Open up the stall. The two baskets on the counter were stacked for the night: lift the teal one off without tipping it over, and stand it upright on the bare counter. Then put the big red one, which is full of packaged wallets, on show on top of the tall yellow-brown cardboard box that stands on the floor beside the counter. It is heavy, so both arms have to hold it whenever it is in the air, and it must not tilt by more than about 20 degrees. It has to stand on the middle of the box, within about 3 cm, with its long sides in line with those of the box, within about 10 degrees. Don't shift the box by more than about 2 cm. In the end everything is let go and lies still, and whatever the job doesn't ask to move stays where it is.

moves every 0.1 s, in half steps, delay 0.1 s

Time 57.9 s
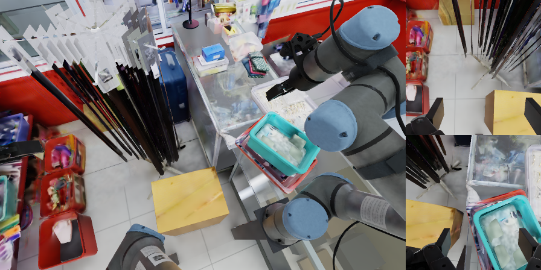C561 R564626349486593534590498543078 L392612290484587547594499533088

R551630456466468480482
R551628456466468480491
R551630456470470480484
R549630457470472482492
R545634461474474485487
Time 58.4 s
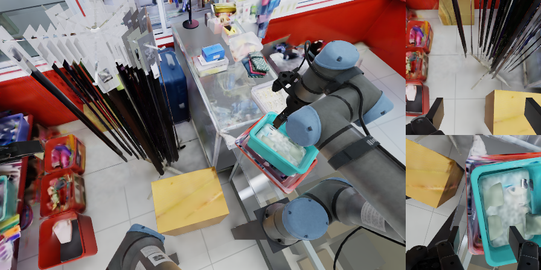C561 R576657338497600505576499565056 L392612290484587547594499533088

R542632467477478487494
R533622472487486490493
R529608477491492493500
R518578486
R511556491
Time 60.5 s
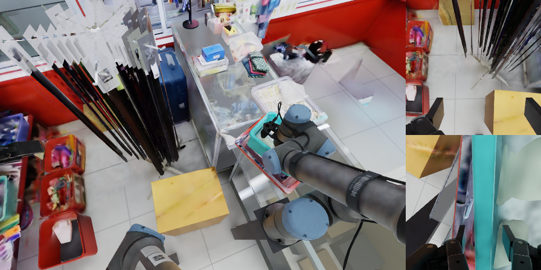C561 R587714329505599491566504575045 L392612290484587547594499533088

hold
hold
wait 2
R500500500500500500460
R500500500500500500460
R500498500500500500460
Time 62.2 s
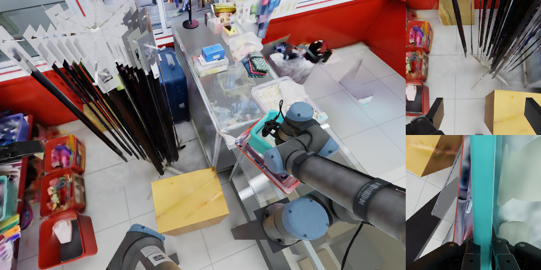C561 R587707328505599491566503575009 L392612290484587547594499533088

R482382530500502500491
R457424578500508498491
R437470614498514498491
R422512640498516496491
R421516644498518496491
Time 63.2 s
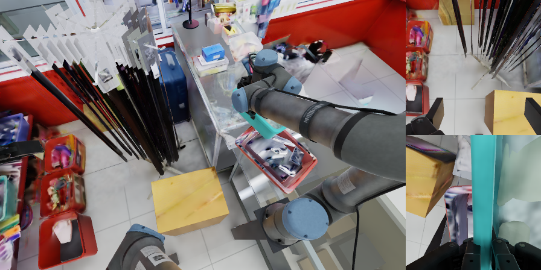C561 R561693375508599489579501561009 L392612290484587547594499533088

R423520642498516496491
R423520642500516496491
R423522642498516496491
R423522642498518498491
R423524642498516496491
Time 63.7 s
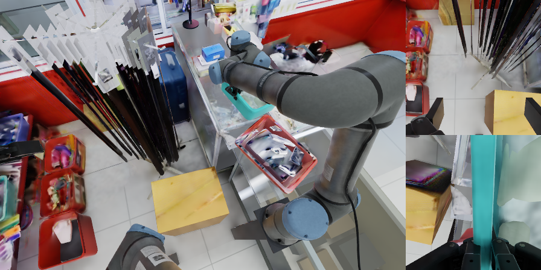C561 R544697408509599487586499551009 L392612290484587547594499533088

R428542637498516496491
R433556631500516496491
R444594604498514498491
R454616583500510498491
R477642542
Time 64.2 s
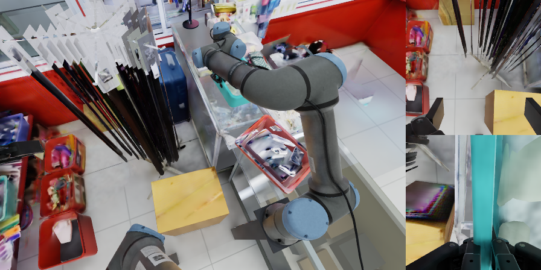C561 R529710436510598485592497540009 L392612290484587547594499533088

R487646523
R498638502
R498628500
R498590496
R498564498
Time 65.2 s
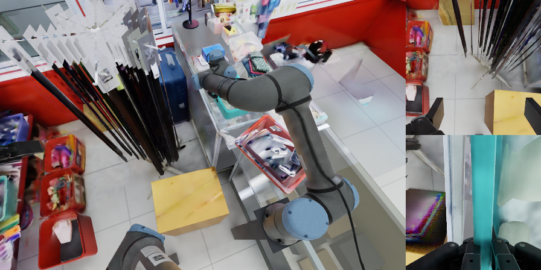C561 R527746440510598485592497539009 L392612290484587547594499533088

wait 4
R498504500
R498506500
R498508500500500498491
R500506500
R500504500500500496536 L513508506498504500500
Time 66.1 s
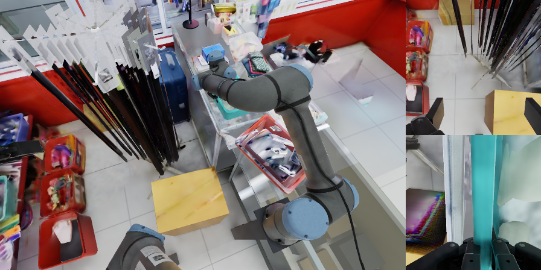C561 R527747440510598486592496539009 L392612290484587547594499533088

R500500500500500498536 L529518511496508500500
R500500500500500498536 L554532522492514499500
R500502500500500500523 L567542528490516499500
R498486502500500500510 L594556537486524498492
R496472504 L610566543484528498492
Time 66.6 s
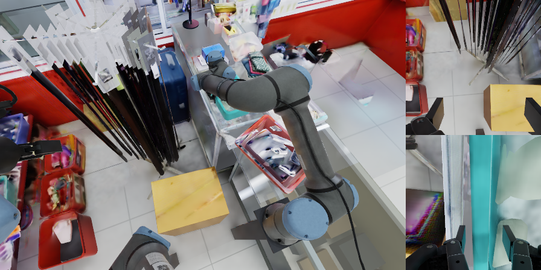C561 R527747440512598486592495539045 L402618294488589544597501525087

R491430509 L623574548482532498488
R486400517 L625574551480532498495
R493366511500504502500 L625576549480532498491
R502354502500508502500 L625576549480532498500
R538366466502518504500 L625576549482530498492
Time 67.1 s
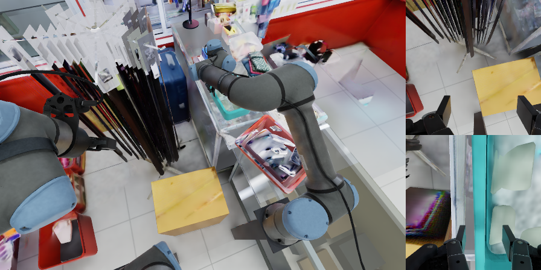C561 R526729442511598485592495538045 L429634305499595532600501501072

R569388440503526506500 L627574551482532498500
R600436405503532508500 L625574551482532498492
R608462398503534510500 L625572551482532498495
R615488388503536508500 L623574548482532500492
R615490390503536508500 L625572549482532500500
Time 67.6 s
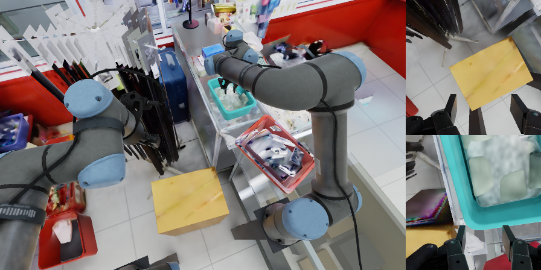C561 R543712425503599485598500517045 L457651316507598517597497476062

R613492390501536508500 L625574549482532498492
R615492390501536510500 L625574551480532498495
R615492388503536510495 L625574551480532498492
R615492388503536508495 L625572549482532498495
R615492388503536508494 L626574547482532498491
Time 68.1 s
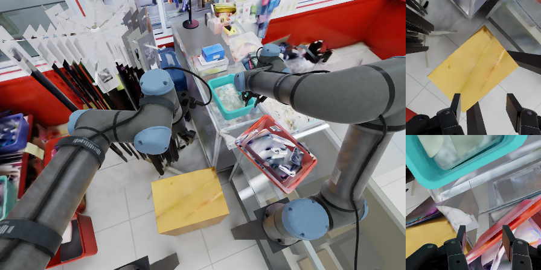C561 R569711400492599487599507489042 L485667327510599500588491453051

R615494388501536508500 L626574547482532498495
R615494388503536510500 L623576550480532498492
R613494388503536508500 L623574550482530498500
R615492388503538508500 L618576556484526498494
R615494388501536508500 L616576560486524498500
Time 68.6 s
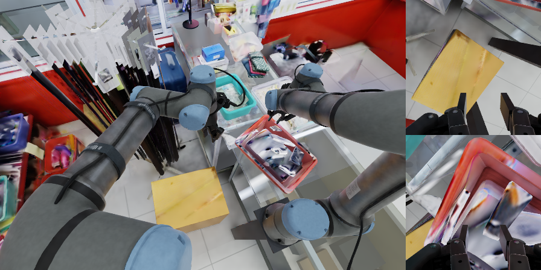C561 R595709374482598492592513462039 L513683339510598484574482435040

R615494388501536510500 L607578567488520499495
R613494388503536510500 L605578570490518499500
R615496388503536508500 L598578576492512499500
R615498390503534508500 L594578579494510499500
R611512390501530506495 L587576584496506500500
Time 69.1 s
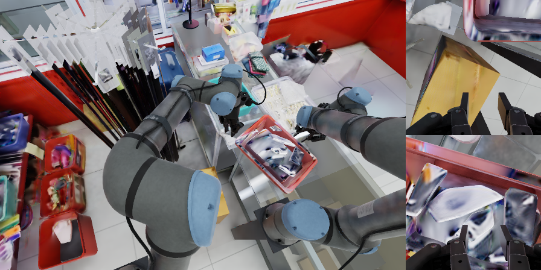C561 R621709349474597500576520438039 L536700355508597475565476428035

R607524390501528506495 L583578586
R592542404502518504495 L573572579
R578550418500512504500 L564564570
R551546443 L545546549
R535534460 L532532536
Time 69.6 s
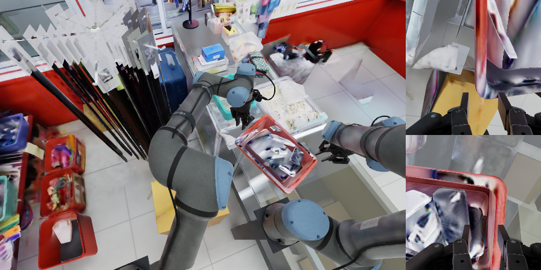C561 R642716328471596505564523427034 L553716373508596474563475426035

R514518481 L515516514
R507508493 L507508505
L502502496
hold
hold
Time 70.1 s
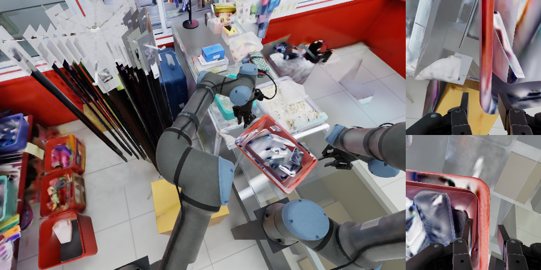C561 R645719325471596505564523427034 L556719376508596474563475427035

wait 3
R498514500 L502514496
R496528502 L505526493
R492558503 L512554485
R487578507 L516574480
R483582504 L515582478
R483572504 L510572479
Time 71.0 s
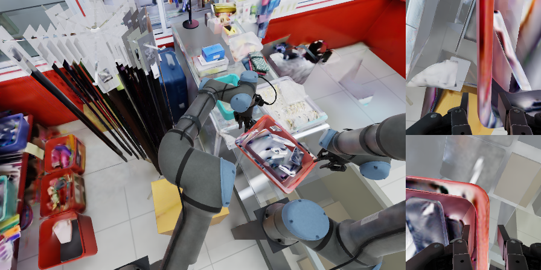C561 R644729326471596505564523427034 L558728373508596474563475426035

R484558502 L506560483
R482554502 L506556485
R484544502 L504548486
R486538500 L503542488
R492522501 L501526492
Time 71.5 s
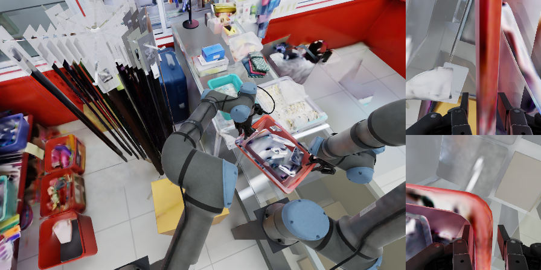C561 R641742326471596505564523427034 L559740370508596474563475426035

R494510499 L500514496
L498504500
hold
hold
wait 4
R498498502500500500466 L502498498500500500465
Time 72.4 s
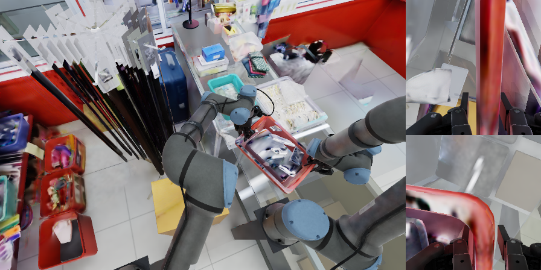C561 R640744326471596505564523427034 L560743369508596474563475427035

R495496506500500500466 L505496494500500500465
R495496506500500500468 L505496494500500500468
R498496504500500498485 L505496494500500500483
R500496502500500498489 L500496498500500500489
R500496504500500500489 L502496498500500500489
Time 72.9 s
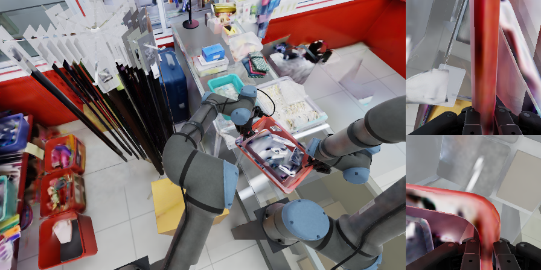C561 R639743327471596505564523427011 L560743368508596473563475427011

R500484504500500500489 L502482498500500500489
R498472504 L500470500
R497444506 L500442500
R495430506 L500422502
R495432506 L500426502
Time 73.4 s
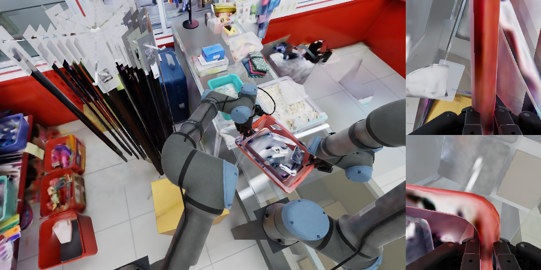C561 R639738327471596504564523427011 L559738368507596473563474427011

R497448506 L502442504
R500474504 L504468502
R500486504 L504480502
R500496504 L504490500
R500498504 L504490500
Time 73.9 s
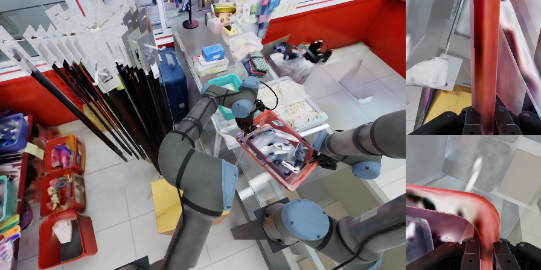C561 R638730327471596504564523427011 L559730368507596473563475427011

R500498504 L504490500
R502498504 L504490500
R500498504 L504490500
R502498504 L504492500
R487498507502496500490 L487492492502496500490
R477498509502492500490 L468490484502492500490
R443496520502480500490 L422490463500482500490
R420494527500474500490 L393488449500474500490
R393494534500466502490 L361490434500466500490
R385496537500464502490 L355486431502462500490
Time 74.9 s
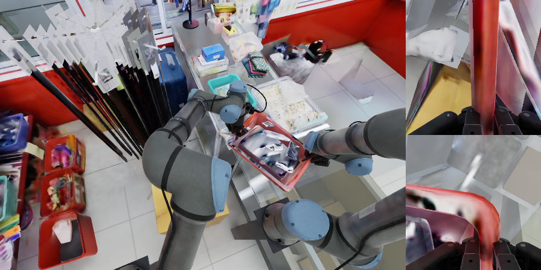C561 R627729331471596501573523435011 L544729361510596474572475435011

R375496540500462502490 L350488424500462498490
R373496540500462500490 L354488425500462498490
R369496539500462500490 L356490419500462498490
R369498537500462500490 L360492418500460500490
R364502531500460500490 L365496412500460500490
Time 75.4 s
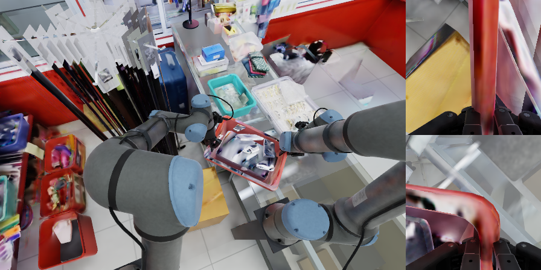C561 R599729339471595491588523459011 L510728343517596477588475459011

R362506526500460500490 L370500409500460500490
R359508520500460500490 L377504399502462500490
R359510518500462500490 L381506398502462502490
R356514510500462500490 L388510390500462502490
R355518503500462502490 L392512389500460500490
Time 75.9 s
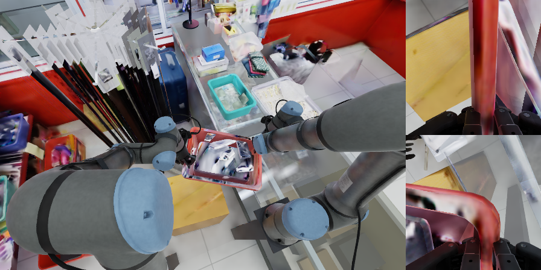C561 R568731343475595482597523488011 L482730321523596483596475487011

R356526494500462502490 L399522384500462500490
R358534490500464502490 L404528386502462500490
R367552483500468500490 L414548391500468502490
R374564477500470500490 L419560398500470500490
R393586470500478500490 L432584410500478500490
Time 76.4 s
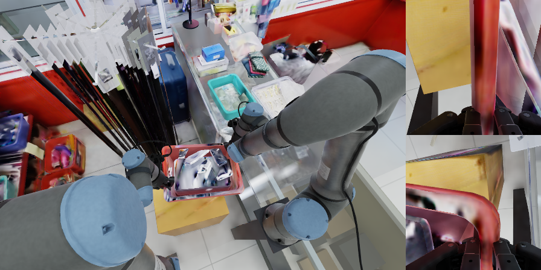C561 R536739341480595475596524515011 L460737295526596490596476515011

R405600467500482500490 L437598416500480500490
R432616464500490500490 L451614432500488500490
R444622463500492500490 L458622441500492500490
R464620464 L469620454
R472614467 L474614461
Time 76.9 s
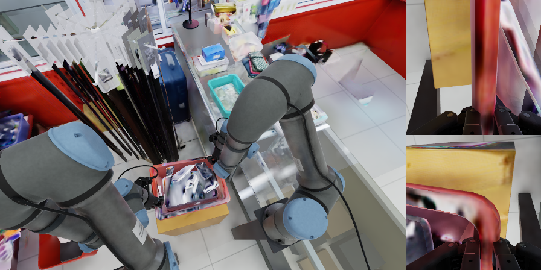C561 R519763333483595473594524526011 L447761279527596493593475526011

R483584476 L483584474
R488560484 L488558481
R493526495 L493524493
R496512498 L496510496
hold
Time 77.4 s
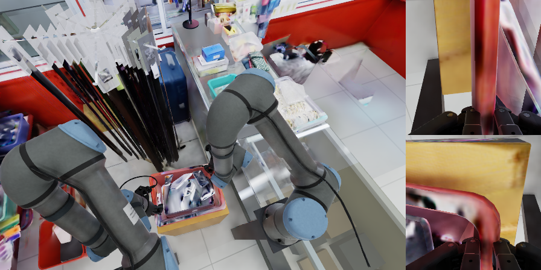C561 R515778328483595473594524526011 L444776274527596493593475527011

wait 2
R500514502 L500512500
R500526502 L500526500
R500552502 L500550500
R500564502 L500564500
R500558502 L500558500
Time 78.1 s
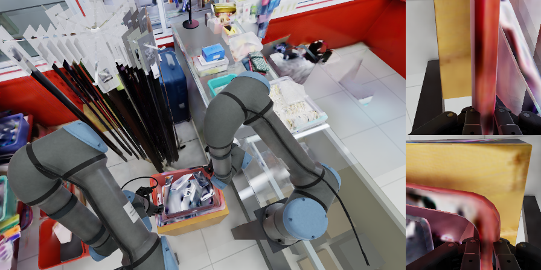C561 R515784328483595473594524526011 L444782274527596493593476526011

R500540502 L500540500
R500522502 L498522500
R500518502 L498518500
R500510500 L500510500
R500506502 L500504500
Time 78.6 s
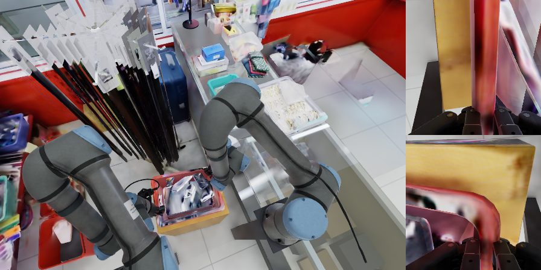C561 R515791328483595473594524526011 L444789274527596493593475526011

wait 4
L500502500
R500500500 L500504498
R500500500502500498490 L498506498
L498504498
L498504500502500498490
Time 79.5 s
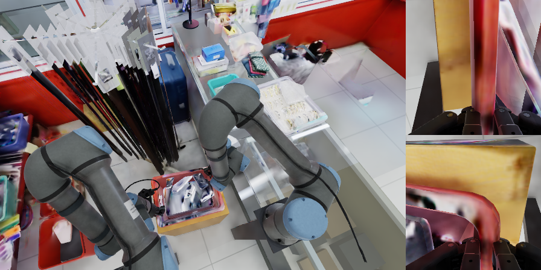C561 R515792328483595474594524526011 L444790274527596493593476526011

L500500500500500500490
hold
R500498498
hold
hold
